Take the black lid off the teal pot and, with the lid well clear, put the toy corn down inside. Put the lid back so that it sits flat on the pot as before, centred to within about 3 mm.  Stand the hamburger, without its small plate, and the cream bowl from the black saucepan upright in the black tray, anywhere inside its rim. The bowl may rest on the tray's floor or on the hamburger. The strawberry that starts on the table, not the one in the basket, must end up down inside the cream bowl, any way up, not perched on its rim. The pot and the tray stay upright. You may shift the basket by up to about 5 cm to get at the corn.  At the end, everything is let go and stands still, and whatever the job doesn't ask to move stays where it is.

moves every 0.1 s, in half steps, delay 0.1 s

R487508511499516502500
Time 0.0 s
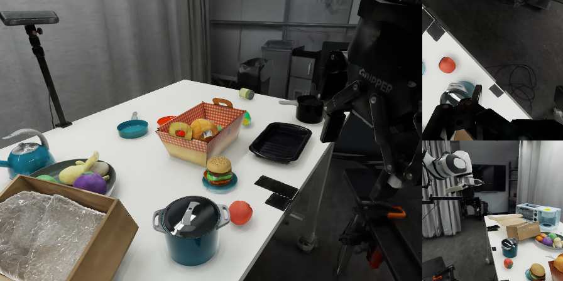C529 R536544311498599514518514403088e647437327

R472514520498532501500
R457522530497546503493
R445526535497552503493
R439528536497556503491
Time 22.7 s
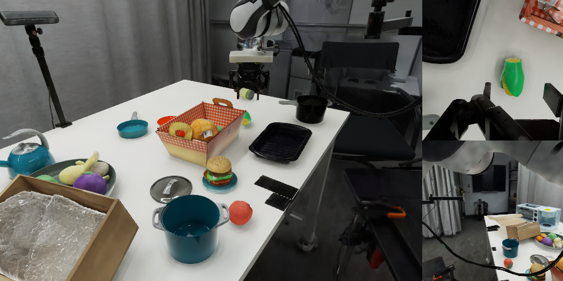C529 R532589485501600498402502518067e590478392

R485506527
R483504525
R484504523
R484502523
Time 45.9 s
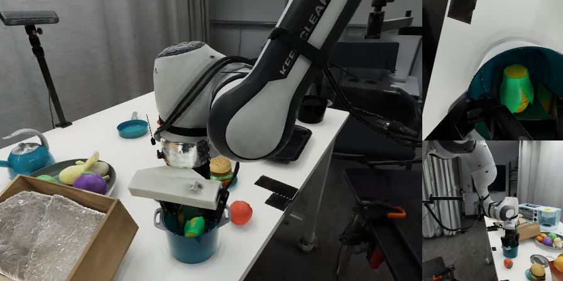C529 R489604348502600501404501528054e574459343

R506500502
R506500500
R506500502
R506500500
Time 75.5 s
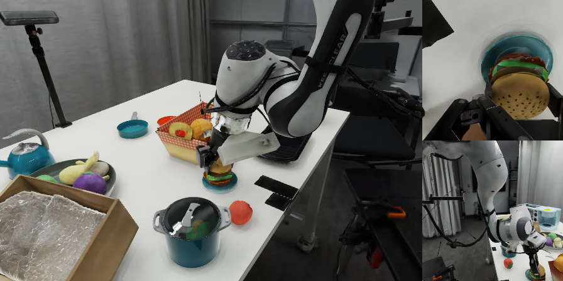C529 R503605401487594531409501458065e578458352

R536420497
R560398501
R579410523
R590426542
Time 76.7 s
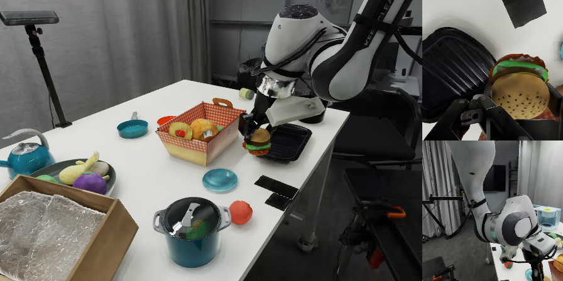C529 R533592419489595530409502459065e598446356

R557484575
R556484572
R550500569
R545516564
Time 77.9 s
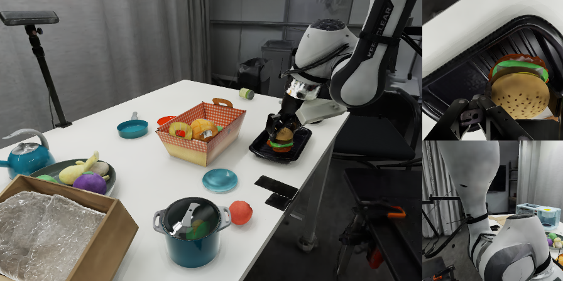C529 R551600432488595529409501458065e598450366

R482520528
R482520528
R482516528
R483516527
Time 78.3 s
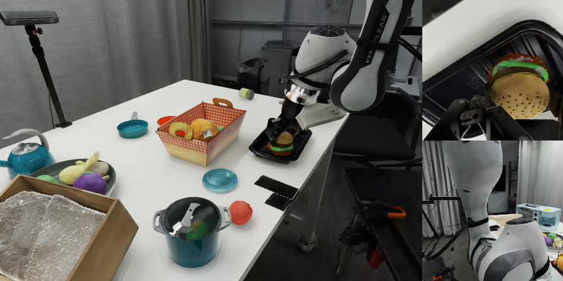C529 R552603432488595529409501458065e596452367

R483518525
R483514525
R483510527
R482506528
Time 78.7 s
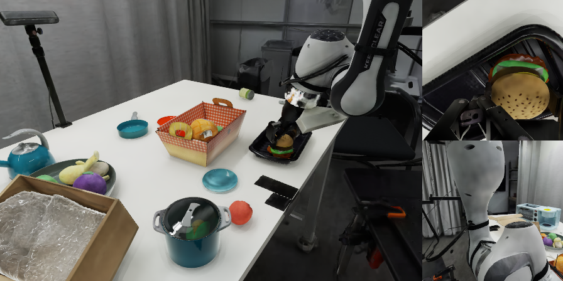C529 R552605432488595529410501457065e594453368

R482504528
R482504528
R483504527
R486504523
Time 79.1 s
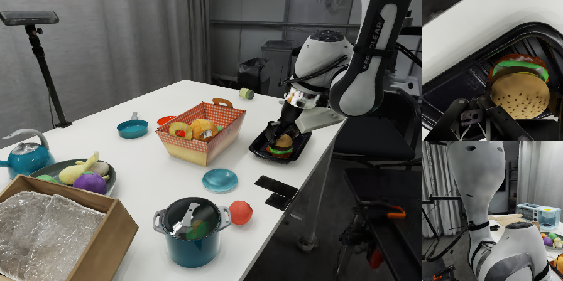C529 R551605433487595530409501458065e593454368

R490504516502500501524
R496504509500498500524
R501504502501498498524
R502502499500498500517
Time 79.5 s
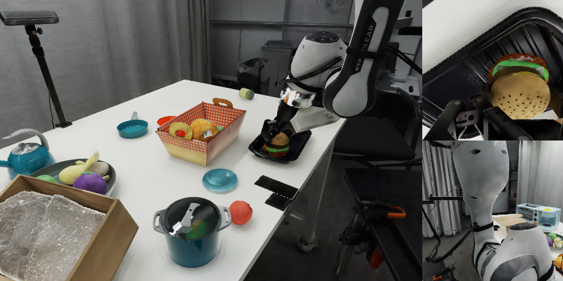C529 R549606435487594531409501458081e592455369

R501498496500498500507
R501494498
R501494498
R501494498
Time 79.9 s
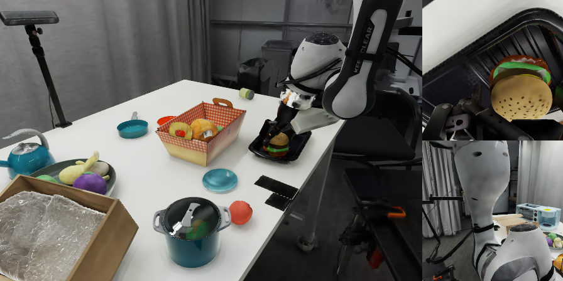C529 R549606435487594531409501458089e591456369

R501494498
R501494498
R501494498
R501494498
R501494496
R503496497
R503498497
R505500495
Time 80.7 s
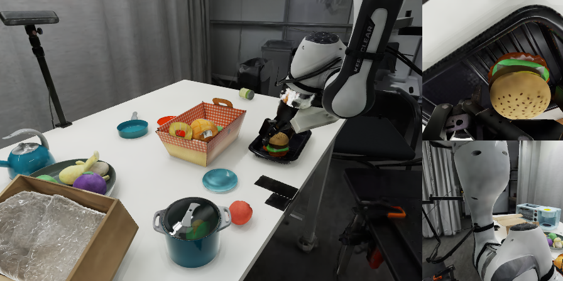C529 R549606436487594531409501458089e592455369

R505500495
R505500495
R503500497
hold
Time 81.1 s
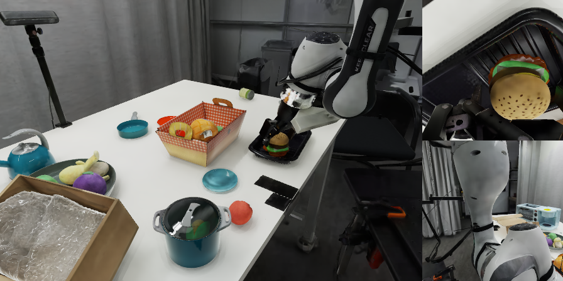C529 R549606435487594531409501458089e592455369

hold
hold
R504476493
R508450486
R519420497497502495493
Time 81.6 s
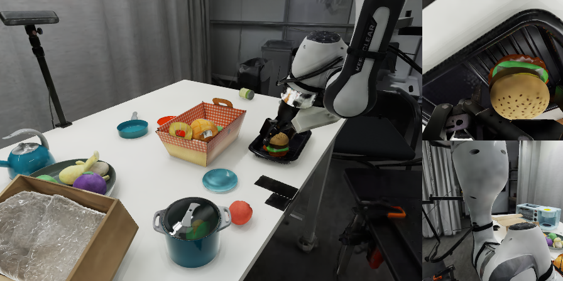C529 R549604435486594531409501458089e595453368

R530396510495502488493
R544404536495502486486
R555422558496502484492
R560448563494502484493
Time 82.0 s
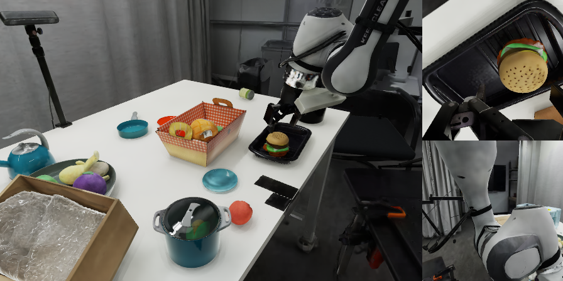C529 R554590439492595529409505458073e605446365

R557474568494500484492
R549488575493500486492
R540496575493500486493
R539502580493502486492
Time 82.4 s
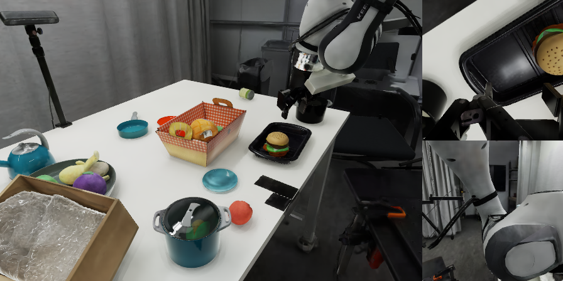C529 R565585448499596527410511458064e611444364

R538506584491502485492
R536512584493502486493
R536516590493502486491
R538518593493502486491
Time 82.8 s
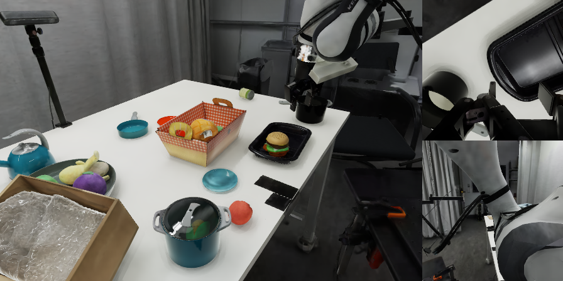C529 R573584458506597524411516458056e612445367

R536518590493502486491
R540516593493502486491
R541516595494502484492
R540516593493502486494
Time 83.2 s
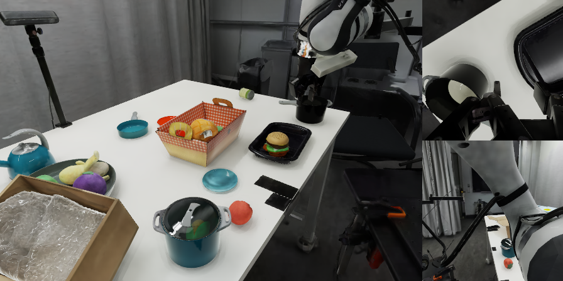C529 R580583469512597521412521457039e611448373

R541518595494502484492
R543520598494502484492
R542520594494502484492
R537522588493502486493
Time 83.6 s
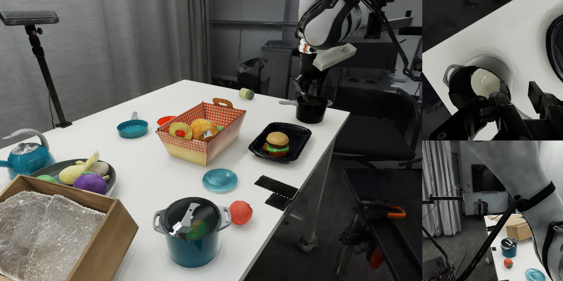C529 R588583480519596519413526457031e611452378

R531524578495502488494
R524524568496502491495
R516522556496502491500
R510524548498502493495
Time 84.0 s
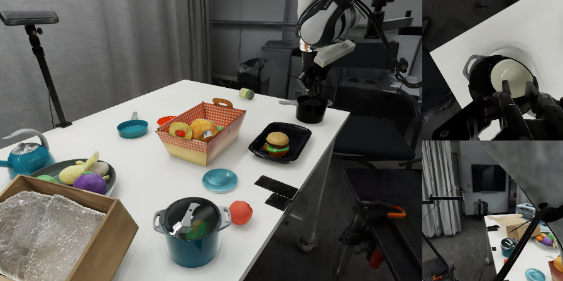C529 R593583488524596517415529456025e610456383

R508524541498502493495
R507524537498504493500
R507524535498504493500
R507524535497502495500
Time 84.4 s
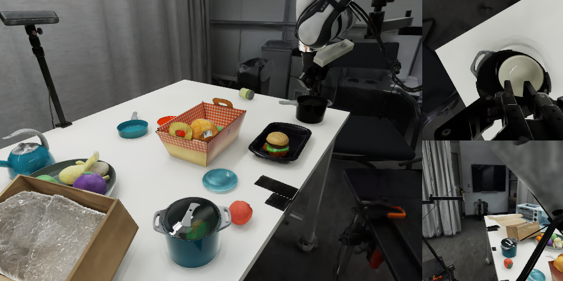C529 R595584491526595516415530457020e609459386

R507524535
R508524533499502496500
R505522528
R500520523
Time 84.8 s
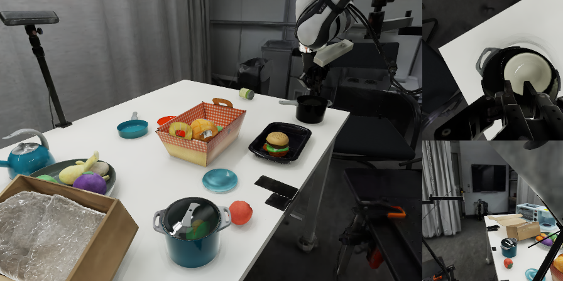C529 R597585494527595515415531456020e609461388

R497518518
R498518516
R496516514
R497512510
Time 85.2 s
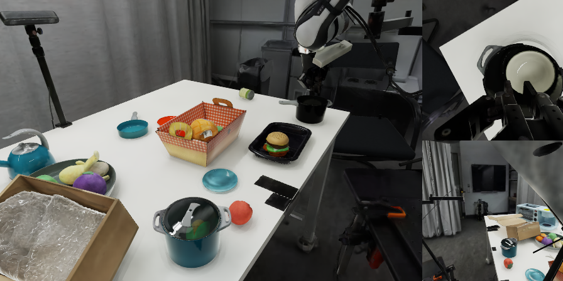C529 R597586496527595515416531456020e608462389

R498506506
hold
hold
R499496498
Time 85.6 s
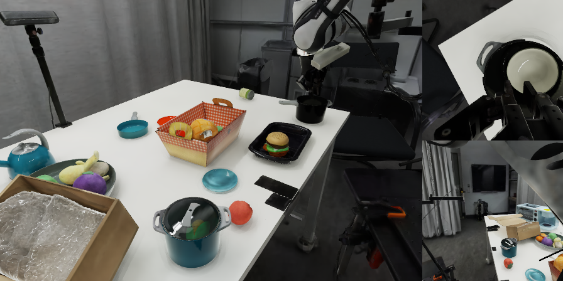C529 R597588497528595515416532456020e608464390

R497496495
R499498496
R501498496
R501498496
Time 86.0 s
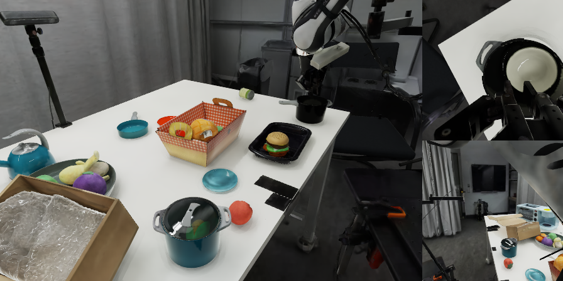C529 R596587497528595515416532457020e607464390

R501498496
R501498496
R501498496
R501498496
R501498496
R501498496
R501498496
R501498496
R501498496
R501498496
R501500496
hold
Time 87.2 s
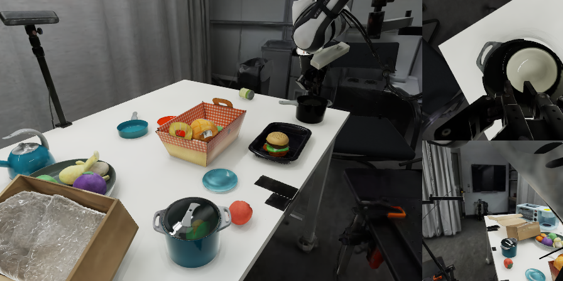C529 R596587496528595515415532457020e607464390

hold
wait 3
R506518508
R515534514
R524552519
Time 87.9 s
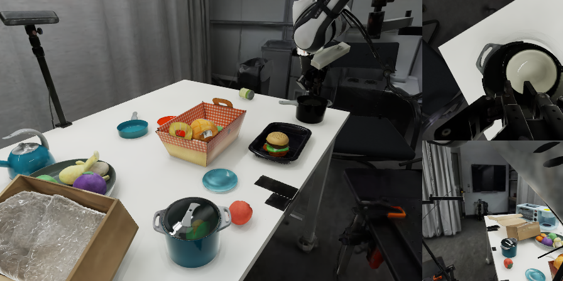C529 R597588496528595514415532457020e608464390

R528566526
R525574531
R520572534
R514560535
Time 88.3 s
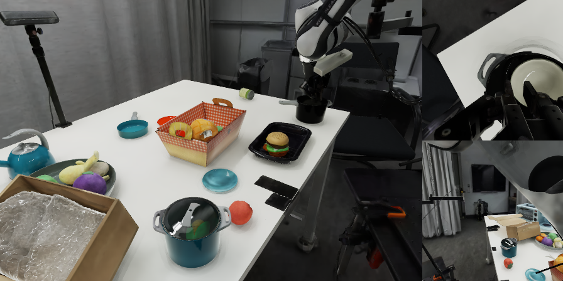C529 R601596495529595513415532458020e608467393

R506550533
R502542533
R498538531
R498532531
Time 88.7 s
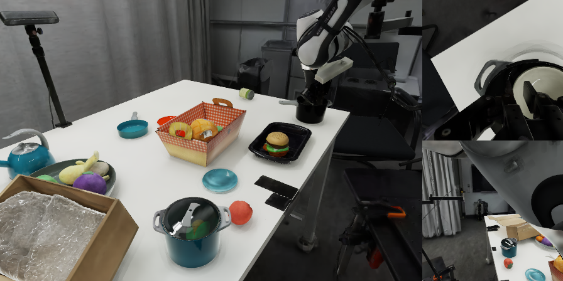C529 R602601496529595513415532457020e607469395

R499530529
R499530529
R497532528
R497534526
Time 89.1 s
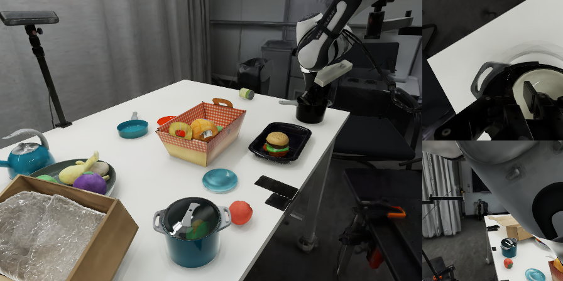C529 R602603496529595513415532457020e607471396

R497530528
R497526528
R497520528
R497518528
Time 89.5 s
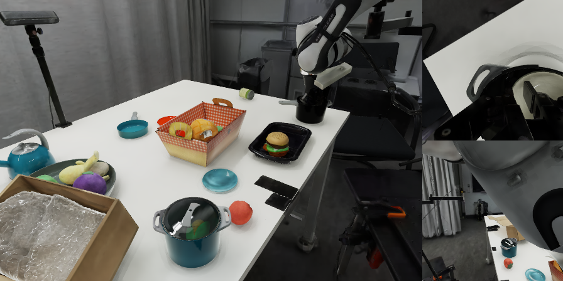C529 R602604495529595513416532457020e607472396

R497516528
R497516528
R498516524
R500514516
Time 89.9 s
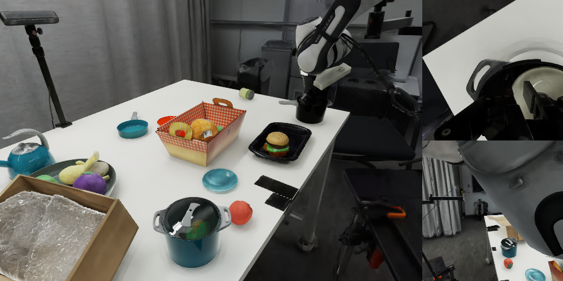C529 R602606498528595514416532457020e607473397

R501508511500500500480
R499504502500500500480
R499502498498500499482
R500504494498500499489
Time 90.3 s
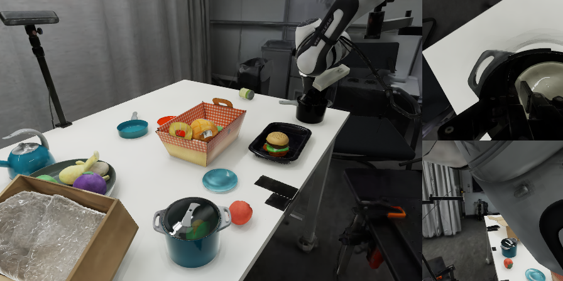C529 R602606500528595516415532457011e606474398

R501506490496500499489
R501508488496500499490
R501508488
R501508488
R501508488
R501508488
R501508488
R501508488
R501508488
R501508488
R501508488
R501508488
R501508488
R501508488
R501494488
R501480488
R501450488
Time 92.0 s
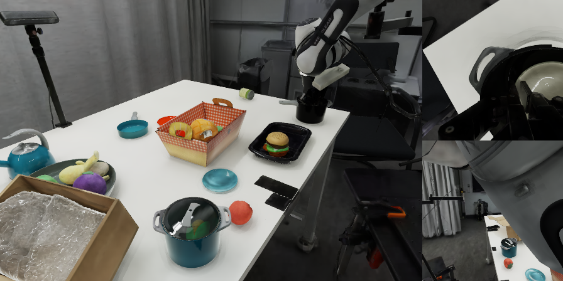C529 R602605501528595516415532457010e607474398

R502422486
R505396483
R503378480494500498493
R503368474491498502500
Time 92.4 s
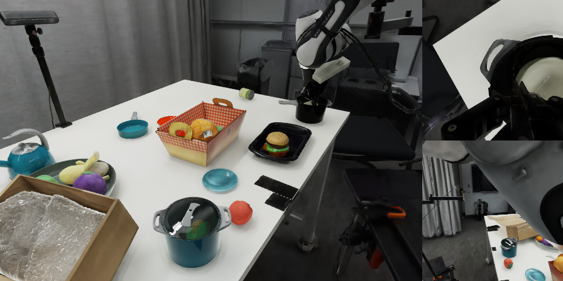C529 R602596503528594517415533459003e608470395

R502364469490498506500
R487362453486496515500
R475362436481496524498
R458404415478496527498
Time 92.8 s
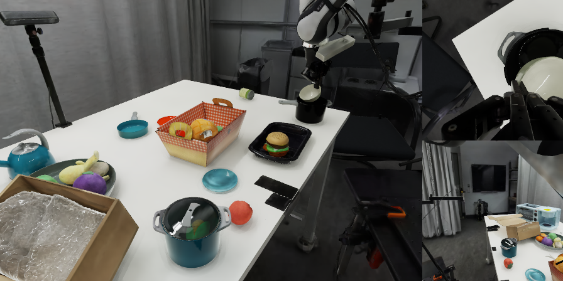C529 R600578502523596515413527458003e611462390

R448444398478496527498
R444482390481494524498
R442512388482494522498
R446526391482494522498
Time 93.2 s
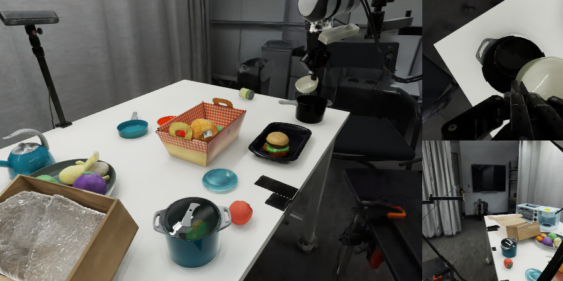C529 R592573492511599507411512457003e614457385

R448530400484494523498
R452532407487496526498
R453534411489496526498
R454534414489496526498
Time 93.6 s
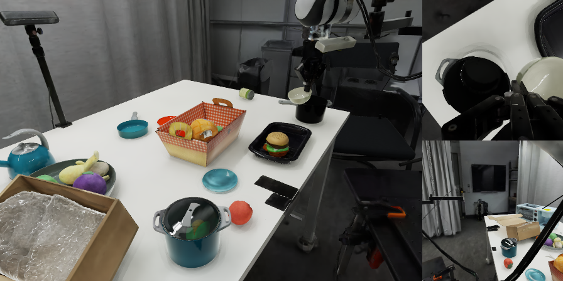C529 R583581481499600499410499457003e614456384

R454534416490494524498
R453536418490494524498
R453538419492496525498
R456546424492496525498
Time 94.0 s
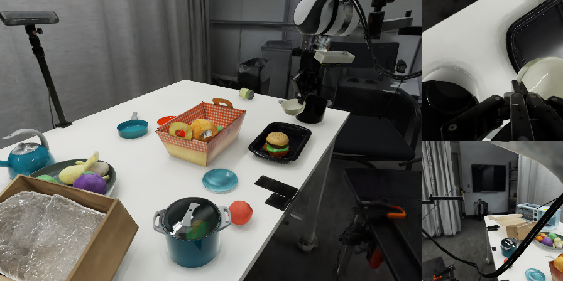C529 R576589471487599492411485457003e615456385

R462550432492496523498
R474538450494496517498
R484536465496496514498
R490534475497494510498
